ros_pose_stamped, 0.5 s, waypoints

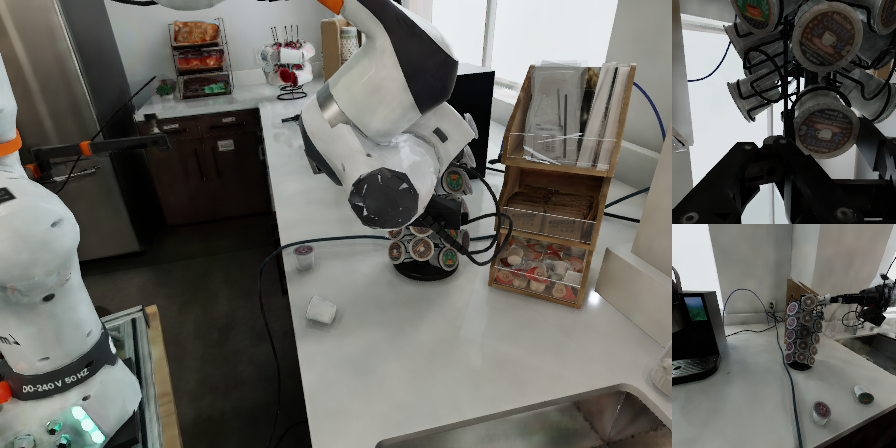R 609 15 324, 68 72 -13, -73 69 2, 49. Camera 181 -559 551, 35 80 -48, 90 -44 -8
pose: {position: {x: 0.6092, y: 0.0146, z: 0.3238}, orientation: {x: -0.291, y: 0.694, z: 0.268, w: 0.602}}
gripper: {position: 0.0492}

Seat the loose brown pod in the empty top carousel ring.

pose: {position: {x: 0.6222, y: 0.0234, z: 0.3163}, orientation: {x: -0.298, y: 0.692, z: 0.263, w: 0.603}}
gripper: {position: 0.0261}
